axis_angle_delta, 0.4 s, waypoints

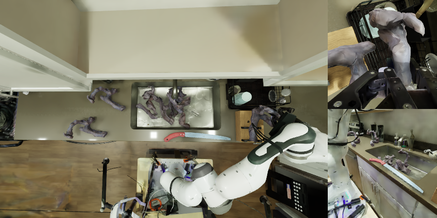R 514 -522 295, 54 10 -83, 82 -26 50, 27. Camera 420 54 1150, 9 6 -99, 5 -100 -6

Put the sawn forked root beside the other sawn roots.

position: -0.6 5.6 5.6; rotation: -0.14 0.44 0.89 3.2; gripper: 0.0
